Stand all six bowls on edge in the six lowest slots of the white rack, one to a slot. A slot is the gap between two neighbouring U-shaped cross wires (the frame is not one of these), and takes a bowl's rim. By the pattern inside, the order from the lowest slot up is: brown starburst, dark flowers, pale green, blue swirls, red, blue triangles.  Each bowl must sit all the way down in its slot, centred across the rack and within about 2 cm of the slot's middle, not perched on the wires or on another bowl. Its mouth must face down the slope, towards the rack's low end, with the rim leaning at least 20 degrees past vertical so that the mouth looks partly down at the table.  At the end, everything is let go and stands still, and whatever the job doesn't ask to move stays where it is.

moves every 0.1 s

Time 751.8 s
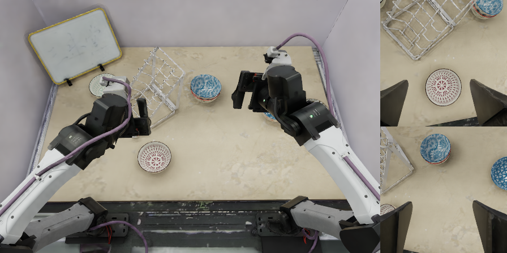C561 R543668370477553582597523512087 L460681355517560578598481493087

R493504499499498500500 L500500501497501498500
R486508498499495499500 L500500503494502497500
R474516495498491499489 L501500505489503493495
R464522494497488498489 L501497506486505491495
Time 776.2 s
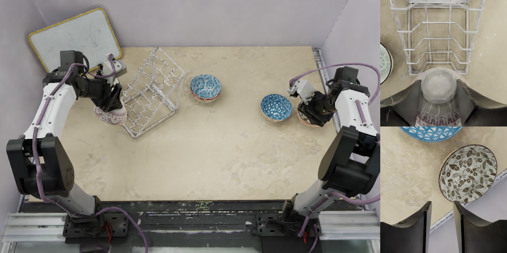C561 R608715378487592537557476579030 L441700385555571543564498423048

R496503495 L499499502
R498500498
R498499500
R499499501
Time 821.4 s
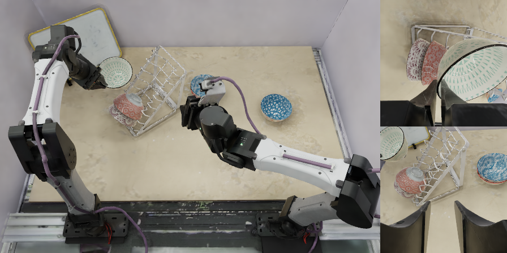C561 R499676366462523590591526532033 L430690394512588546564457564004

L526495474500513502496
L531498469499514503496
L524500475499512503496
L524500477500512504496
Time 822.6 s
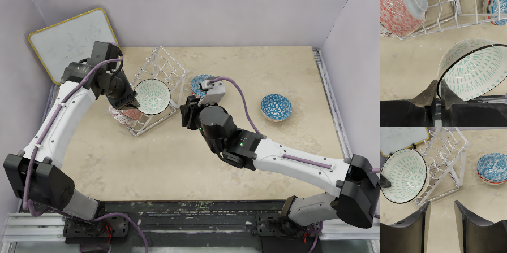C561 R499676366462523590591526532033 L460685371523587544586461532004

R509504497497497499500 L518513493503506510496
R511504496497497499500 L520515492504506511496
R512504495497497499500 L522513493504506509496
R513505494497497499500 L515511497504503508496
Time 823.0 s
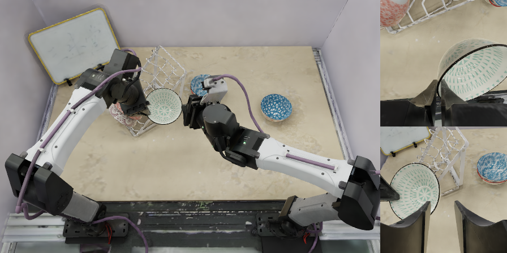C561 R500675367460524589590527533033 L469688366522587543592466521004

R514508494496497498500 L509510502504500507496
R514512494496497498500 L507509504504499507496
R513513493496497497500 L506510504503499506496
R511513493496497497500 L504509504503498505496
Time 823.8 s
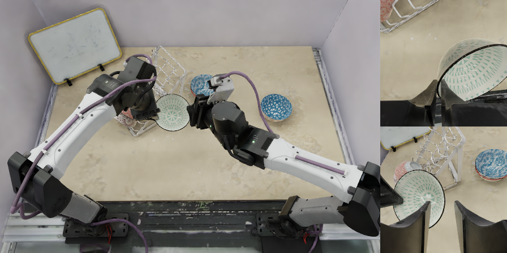C561 R504676366457527586589528536033 L475689363520587545595471513004

R508510494498498498500 L500509507502497504496
R507510495498499498500 L497509508501496503496
R507510496498499498500 L496509509501496503496
R507509496 L497509509501496503496
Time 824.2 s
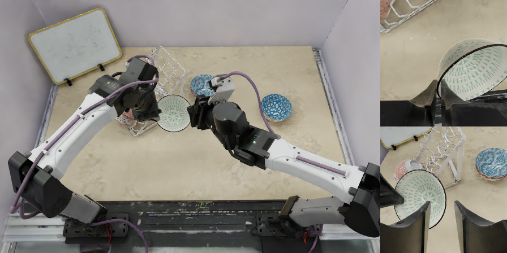C561 R504676366456527586589528536033 L475689362520587545595471513004

R507508496 L497508508501496503496
R506507496 L497508507501497503496
R503504498 L498507506500498503496
R501503499 L499506504
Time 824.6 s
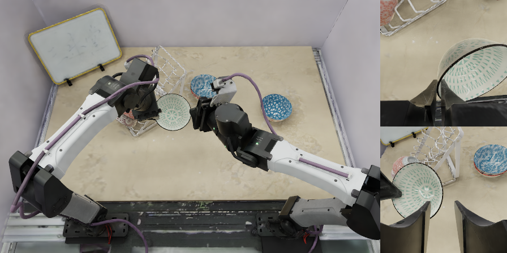C561 R506678365456529585589527536033 L474690364517586547595473515004

L500505503
L500503501
hold
L501498500
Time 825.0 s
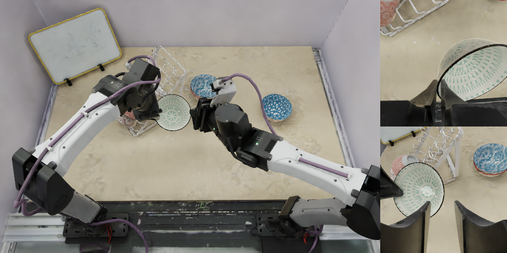C561 R506678364456529585589527536033 L474691364516587546595475516004

hold
L500498500
hold
L500498499
L501498500
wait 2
R496506506
R491513512
R487518517
R485522519500499501500
R486518516
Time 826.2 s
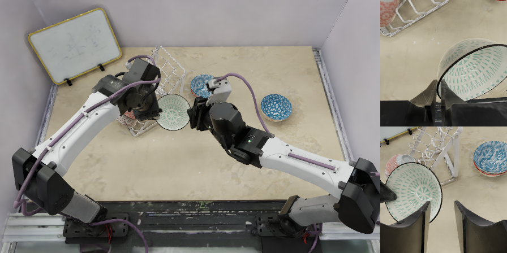C561 R504684368457531585590527535033 L474691365516587547595474516004

R488509512502499502500
R488503510502499503500
R489503509502499502500
R490504509
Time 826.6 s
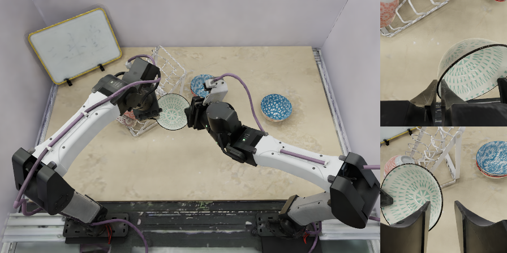C561 R502687371457530585589528536033 L474691365516587547595474516004

R491505509
R491504510
R492502508
R493501508
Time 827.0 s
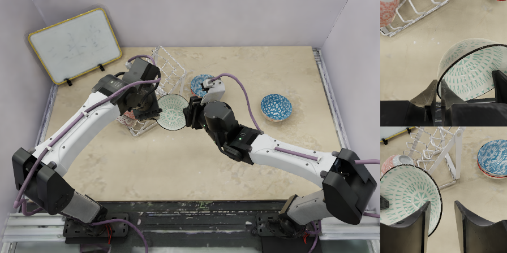C561 R501689372457531585589528535033 L474691365516587547595474516004

R493500507
R494498506
R494498505
R495498504
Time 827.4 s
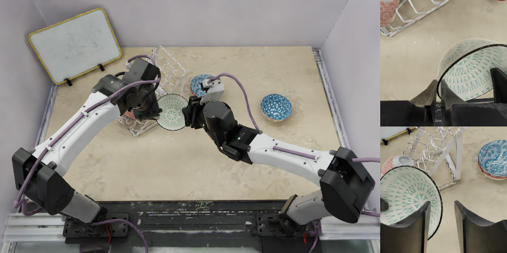C561 R500689373457530585589528535033 L474691365516587547595474516004

R495497504
R495498504502499501467
R495498504502499500467
R496498503501499500478
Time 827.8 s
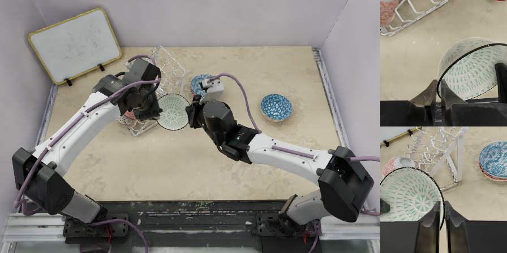C561 R500689374456529585589529536005 L475691365516587547595474516005

R498498502
R499498501
R499498501
R499498501
R499498501
R499497501
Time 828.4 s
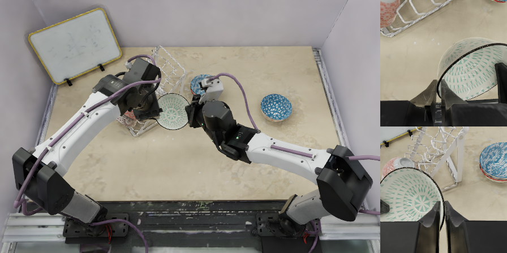C561 R499689374456529585589528536005 L474691365515587547595475516005

R500498500
R500498500
L499501498
L499501498
L499501498
L499501498
L499501498
L499501498
L499501498
L500501498
L500501498
L500501498
L499501498500501500522
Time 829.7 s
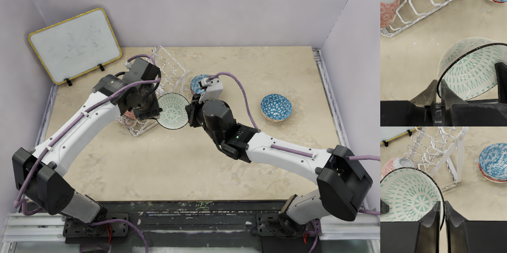C561 R499689374457530585589527536005 L475691365516587547595474516005

L499501498500501500522
L499501499500500500519
R499494501501502504497 L497502501
R498492502502502505497 L497504502500496501500
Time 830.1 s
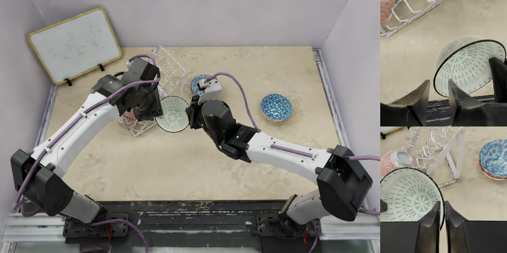C561 R500691373455532583589525538004 L475690364518587546595473513025

R499492502502502505497 L497504502500496501500
R499492502502502505497 L498504502500497501500
R499493502502502504497 L497500500500497501500
R500495502501502503497 L497496500500497500500
R503498502501502502497 L495486495
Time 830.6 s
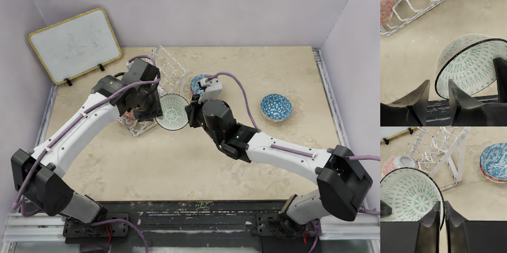C561 R499689374455530584589527537004 L475691364518587546595473514025

R506501503 L493476490
R510505503501500500497 L492466487
R514510503501499498497 L492459487
R515511497504497494497 L491464496498500496507
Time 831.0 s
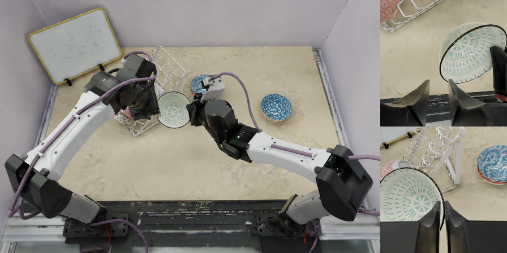C561 R501690376457528586589528536004 L474683361518586547595472514026

R512509489508493490497 L490473504493501494507
R504499482513489487497 L491486513489503491513
R500491480517486486497 L494498519487506489508
R492484480520484485497 L501508515486509487512
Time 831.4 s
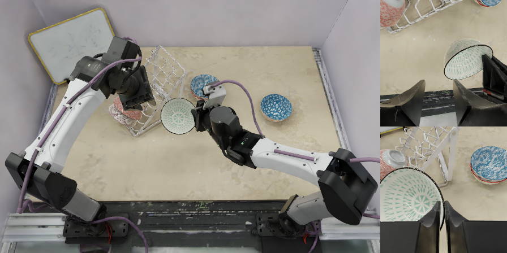C561 R504692373454525585589515543004 L469678367524588542592466519039

R488484480521482484497 L506508511487511484507
R486484482521482483497 L510504509489511482511
R486485483521482483497 L511501508490511480507
R485484485521482483497 L512501507491510479510
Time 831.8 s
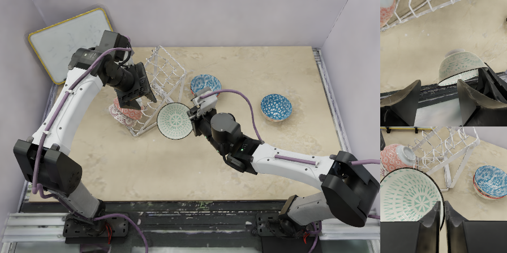C561 R500688369445517582583495556004 L468682371538588530587456520052

R485484486522482484497 L512501506491509479506
R483483487523481484497 L512500505492509478510
R482484488524481485497 L512501505493508478507
R482486488524481485497 L511502504493508477510
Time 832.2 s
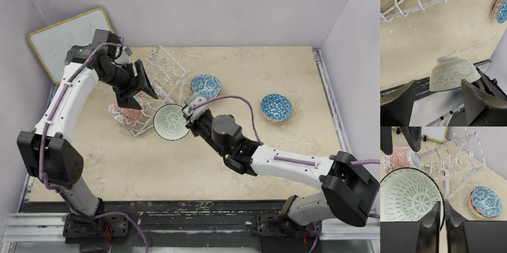C561 R495682367436509576572474564004 L469683373553582522579443521063

R483488487524481486497 L510504502492508477506
R484492486525481486497 L510505501492508477500
R485495486525481486497 L509505500492507476500
R486497485525482486497 L509504498492507476500
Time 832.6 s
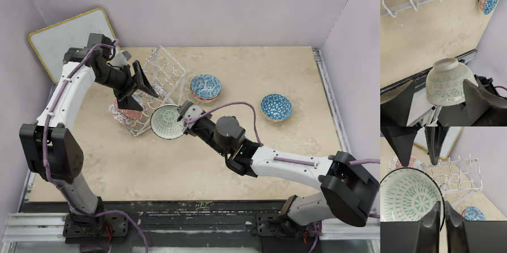C561 R492678365426500567559455566004 L469685374567572515569431524067

R486497486525482487497 L509503497493506476500
R488501488520486490497 L509500498495506481500
R489503489518487490497 L508500498496505482500
R491504491517489491497 L507499498496505484500
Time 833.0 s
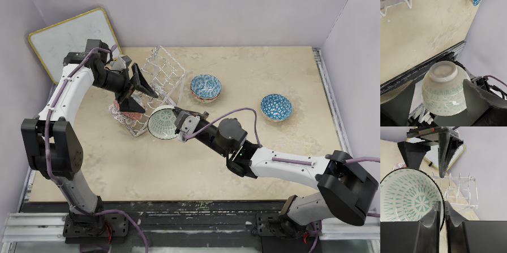C561 R488675362418494557548440564004 L470687373577563511559423526067

R491503491517489491497 L506500497495505483500
R494505493513492493497 L505500498496504487500
R494506493513492492497 L505501497496504486500
R493506493513492492497 L505500497496504486500
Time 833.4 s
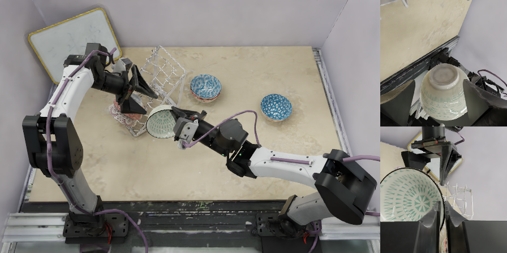C561 R487673360414491551542431559004 L471688373582557508553420527067

R494507494512492492497 L504499497496503486500
R495509495509494493497 L504499498496503489500
R497510496507495494497 L504498498497503491500
R498510497505497495497 L504497498498503492500
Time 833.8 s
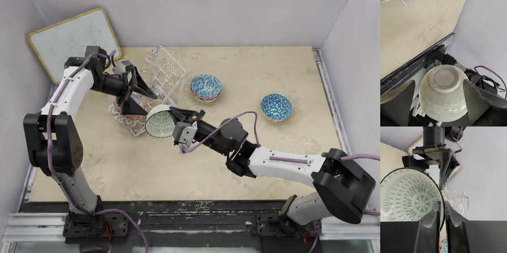C561 R485672359412489546538427556004 L471688373585553506549418528067

R498511498504497496497 L503497498498502493500
R499512498503498496497 L503497498498502494500
R499512499502498496497 L503498499498502495500
R500508499501499497497 L502499499498501496500
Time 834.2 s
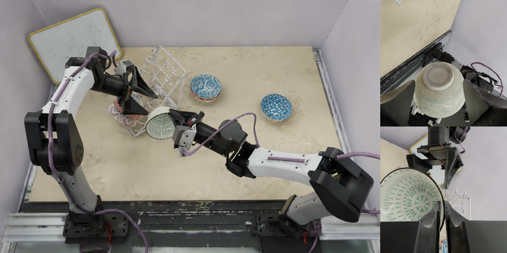C561 R485675359411491545535424555004 L472688373587549505546416528067

L501499499
L500497499
L500498499
hold
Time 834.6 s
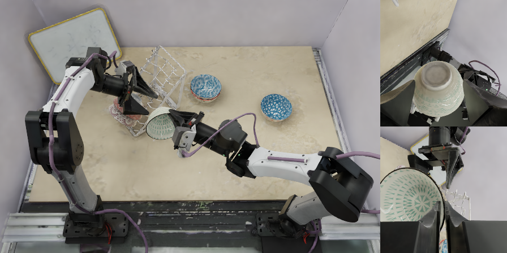C561 R485675359411491544534423554004 L472688373588547504544415528067

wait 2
L505503498501498501500
L510506496501497501500
L514507493501497501505
L516502494503497501505
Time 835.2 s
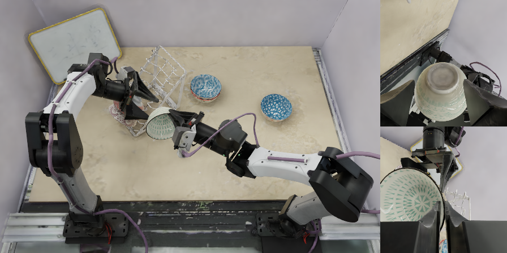C561 R485675359411491544534423554004 L473691371588547504543416532070

L517498496504498501500
L513498498503498502500
L510498500503499502500
L509500500502499503500
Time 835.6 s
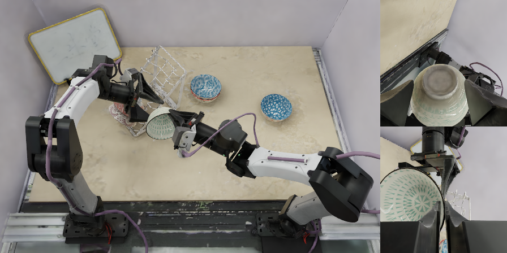C561 R485675359411491544534423554004 L476691369589546505542415531072

L509501497502499503500
L510501495501499503500
L508500497502499503500
L505499500503499503500
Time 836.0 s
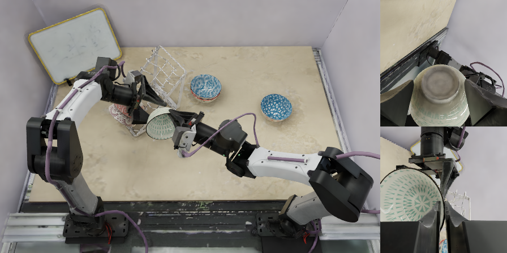C561 R485675359411491544534423554004 L478692368589545504542415531072

L504499501503499503494
L503500501502498503494
L503500500502498503491
L503500500502499504495
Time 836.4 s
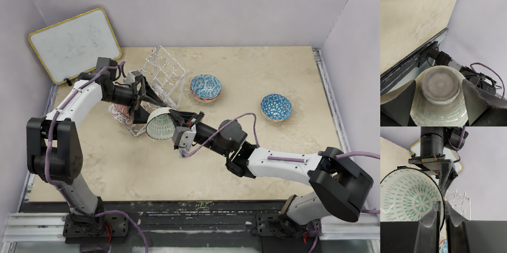C561 R485675359411491544534423554004 L479692368589546505542415531064

L503499500502499503492
L502499501502499502495
L501500501501499501493
L502501499500500501495
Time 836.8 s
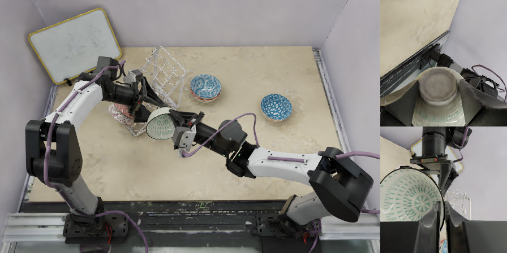C561 R485675359411491544534423554004 L479692368587548506544415530056

L501501498500500500460
L501501498499501500460
L501500498500501499460
L501499498500501499460
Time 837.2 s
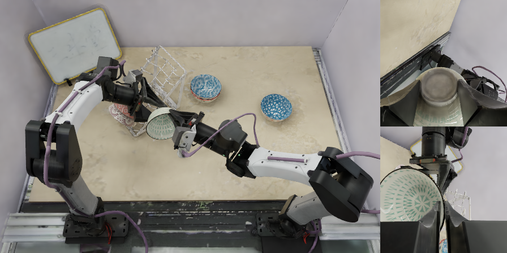C561 R485675359411491544534423554004 L479692368587549507545416530052

L501500498500501499460
L501500498
L501499498
L501499498
L501499498
L501499498
L501499498
L501499498
L501499498
L501499498
L501499498
L501499498
L501499498
L501499498
R500499500500500500523 L501499499
R500498500500500500523 L501499499
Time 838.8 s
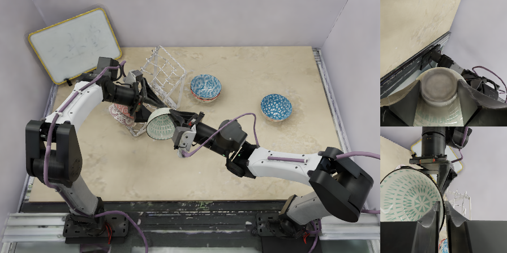C561 R485675359411491544534423554015 L480693367587549506545416530052

R500498500500500500520 L501498499
R499502500 L498497502
R499505501 L496496504
R499505501 L496496504
R498505501 L497497503
R501504498 L498497503
R503504496 L498497503
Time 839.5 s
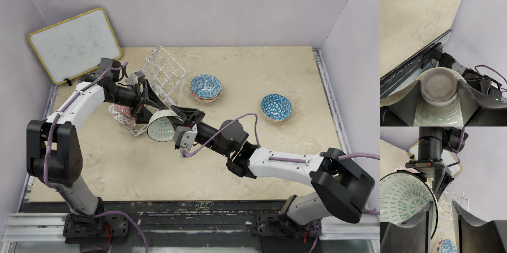C561 R485674359411490544535423554026 L480693367587549505545416529052

R510502488 L498496505
R517500481 L499496507
R524501476 L497496513
R527504476498501497500 L495496520502500501490
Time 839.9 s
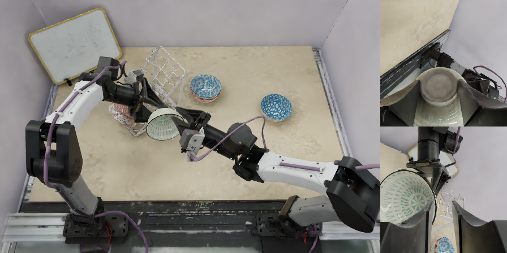C561 R490669354411487543537423553026 L480691368588548506544415530052

R524514487495502492500 L492498523507501502490
R521527498491502486500 L491502522510502504490
R517537511488503481500 L489503518515504506490
R515542519486503478500 L487502519520505508490
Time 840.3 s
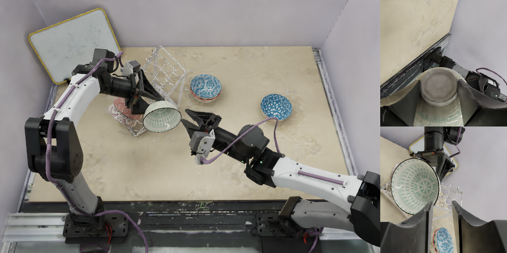C561 R497670353411494546533424555026 L477687373587548509545413520052

R513537524486502478500 L485502520524505510490
R511530523487501479500 L483504521525504512490
R509532523486500478500 L482505520526504513490
R508538523485499477500 L482502520528504514490
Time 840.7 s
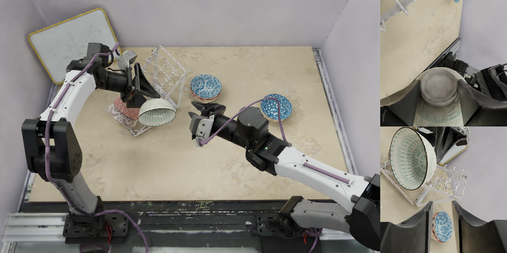C561 R501672361414512549525425561026 L473686377586550515550413500052

R509542524484499477505 L481499520529504514490
R511543524484498477505 L481495520531504514490
R512540523484498478505 L480491521532504514490
R512538523484497478500 L480489522533505514490
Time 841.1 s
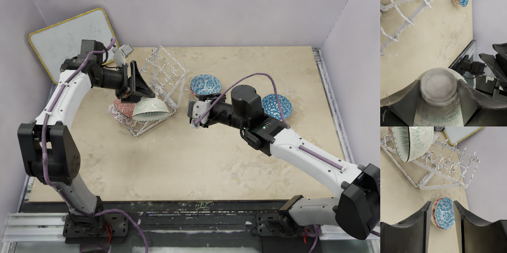C561 R504678371419532549514430570031 L469685379583552522556420479052

R513538522484497479500 L480489524534505515490
R514539521484497479500 L480489526534504515490
R515540520483497479500 L480489526534504515490
R516540519483497480500 L479488527534504515490
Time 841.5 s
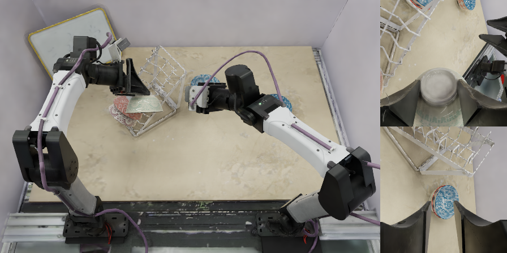C561 R508683381426550545504437577031 L465682382580552530560433457052

R517539519483497480500 L478488528534504515490
R519540519482496480500 L478487528535504516490
R520540518482496480500 L478487529535504516490
R521541518482496481500 L478486528535504516490
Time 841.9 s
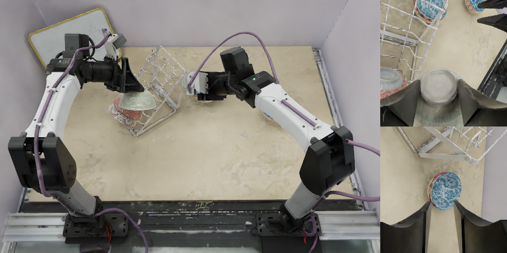C561 R512689391436566539496446584031 L461679385578550538562451438052

R523544515481496481500 L478488529534503516490
R524545514481496481500 L478491528533503516490
R519538505484497485500 L482495525526501514490
R519538501485497486500 L483500523524501513490
